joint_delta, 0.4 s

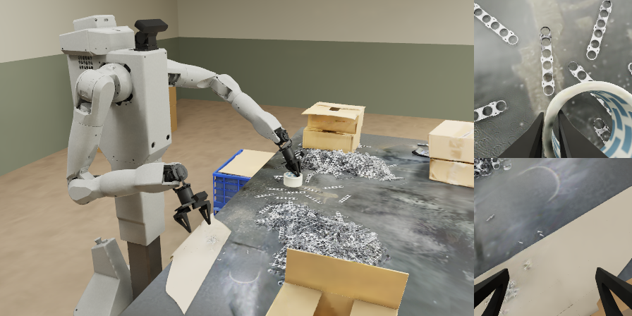R joints 16 -8 3 122 -52 -54 -59, 460 -275 124, 56 -25 -79, -42 -91 -1, 89. L joints 56 67 -89 -76 79 24 5, 640 484 69, 53 -16 -84, -28 -96 1, 15. Torso joints -83. Base. Camera 1118 -1494 893, -36 87 -34, 92 38 0

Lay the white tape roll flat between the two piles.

R500500500500500500500499 L498503500517502495514485 B500500500
